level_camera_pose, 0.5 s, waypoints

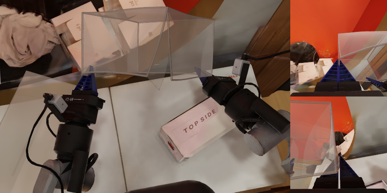R 157 914 386, -53 31 79, 72 66 23, 6. L -146 815 343, 15 -12 98, 86 -47 -19, 2. Camera 1168, 0 95 31, 100 0 0
R539728347447531579572566523006 L464704336515488598586453481002

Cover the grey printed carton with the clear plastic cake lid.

R539728346446531579571567523000 L463705329515489598586452482041
